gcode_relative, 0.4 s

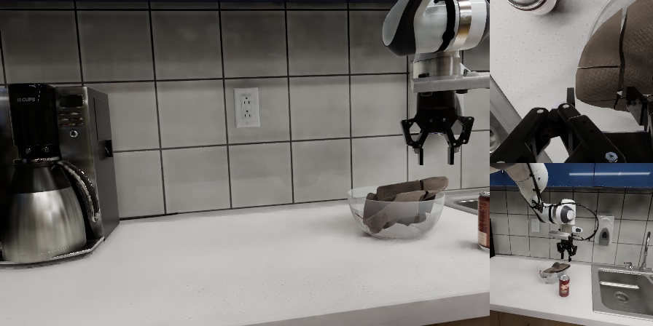R 655 -201 155, -1 0 -100, 46 89 0, 55. Camera 5 340 244, 98 -17 -10, -18 -98 -5

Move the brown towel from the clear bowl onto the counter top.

G91 G1 X-0.6 Y-0.2 Z-22.5 A-0.1 B0.1 C0.6 S55.0
